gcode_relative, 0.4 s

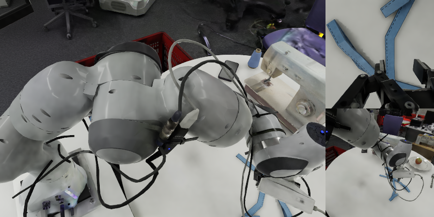R 592 -363 73, 0 1 -100, -54 84 1, 49. Camera 144 -432 843, 31 55 -77, 87 -49 0

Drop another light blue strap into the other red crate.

G91 G1 X3.5 Y-3.8 Z-26.3 A0.0 B-0.1 C0.6 S49.3
